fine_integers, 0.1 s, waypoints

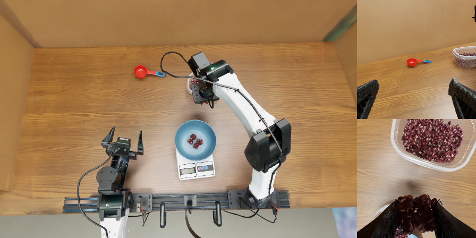R 387 -65 151, 18 0 -98, 15 -99 2, 41. L 242 223 185, 99 -15 -7, -15 -98 -15, 91. Camera 29 36 903, 34 0 -94, -3 -100 -1
38670,-6524,15069,31091,2337,2765,4083,24245,22348,18543,-22692,3351,-21463,9100

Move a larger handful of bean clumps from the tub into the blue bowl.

31061,-4219,16611,30604,7844,2650,3774,24244,22347,18577,-22688,3344,-21476,9100
